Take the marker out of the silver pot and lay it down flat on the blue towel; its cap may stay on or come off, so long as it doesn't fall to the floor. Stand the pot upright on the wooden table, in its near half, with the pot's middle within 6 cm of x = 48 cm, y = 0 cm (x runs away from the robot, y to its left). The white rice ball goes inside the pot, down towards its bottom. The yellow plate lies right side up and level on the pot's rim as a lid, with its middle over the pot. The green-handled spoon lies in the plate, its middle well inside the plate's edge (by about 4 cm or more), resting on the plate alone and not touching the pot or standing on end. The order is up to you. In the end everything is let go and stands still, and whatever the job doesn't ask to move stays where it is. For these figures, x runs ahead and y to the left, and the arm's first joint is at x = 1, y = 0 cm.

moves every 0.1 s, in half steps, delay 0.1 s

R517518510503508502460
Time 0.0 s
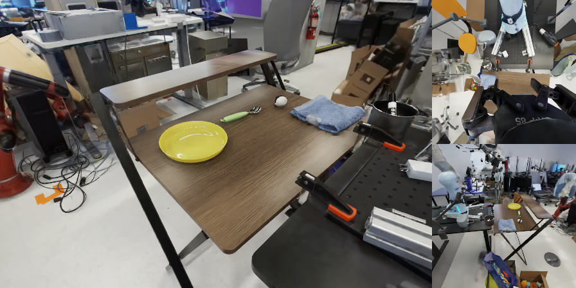C536 R553490347538592494433523430087e620401281

R535536520505516506460
R565570539513530512460
R593594552517542517460
R614608557522548521470
R622612556525552520479
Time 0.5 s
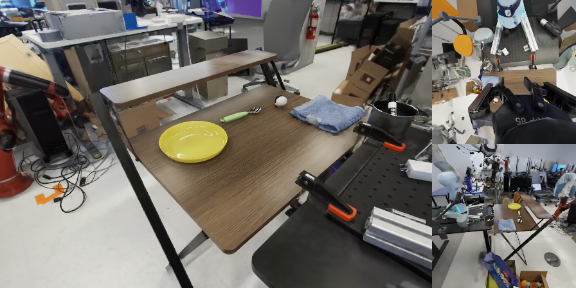C536 R560500353533594493423522441051e622401281

R624612554526552521488
R622610553528552520500
R622610553528552520500
R619610554528554520500
R619610554528554520500
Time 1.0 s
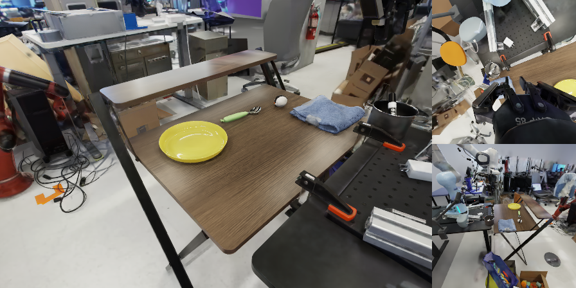C536 R581523365518598497405517472035e625402279

R617610557525554520500
R612612556523552519500
R610614559522552518500
R591600551517544514500
R576586542515536511500
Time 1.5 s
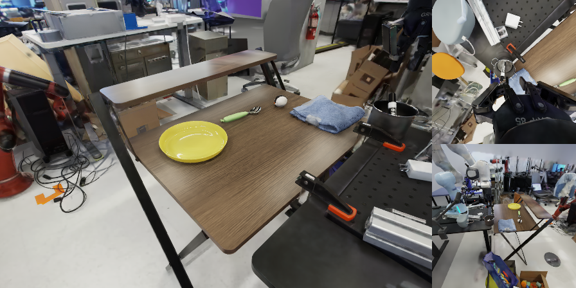C536 R602543376505599509400505506035e624401287

R546556528508522506500
R523530516505514504500
R509510509504508501500
R503498510504506501500
R503496510
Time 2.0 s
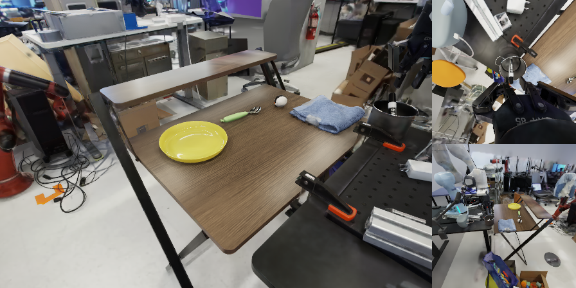C536 R609552379503599512402501518035e622403299

R504496508
R504496505
R505498504
hold
hold
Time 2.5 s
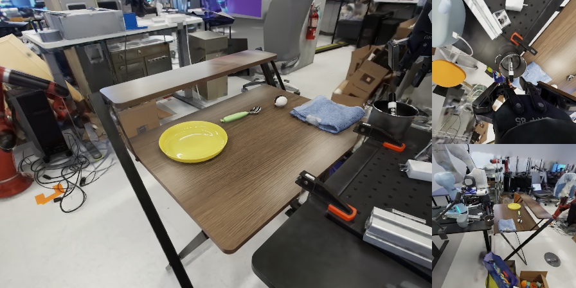C536 R610552381503599513402501520035e622403299

hold
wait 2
R496520495500496500500
R496540492
R497562490500494500500
R500576490
